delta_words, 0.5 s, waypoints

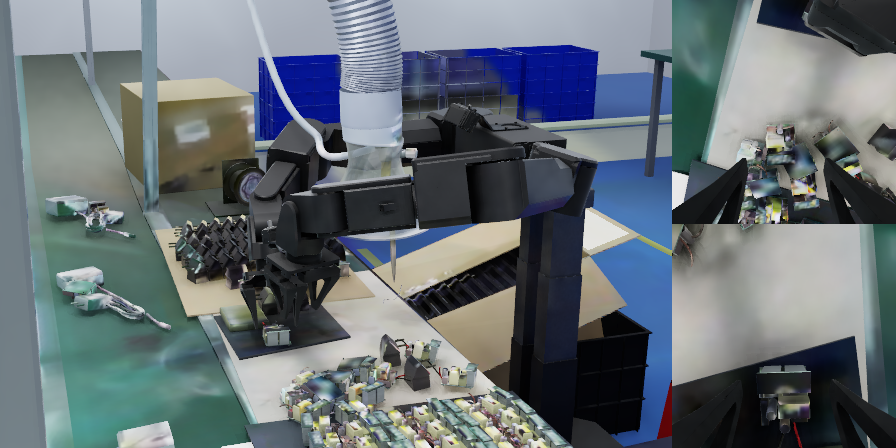R -106 680 1643, 8 93 -36, -98 1 -19, 67. L -59 599 1507, -8 99 12, 79 -1 61, 58. Camera 728, 0 29 96, 100 0 0

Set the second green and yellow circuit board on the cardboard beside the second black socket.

R right 2 down 25 near 2 tipright 1 open 1 L right 0 open 2
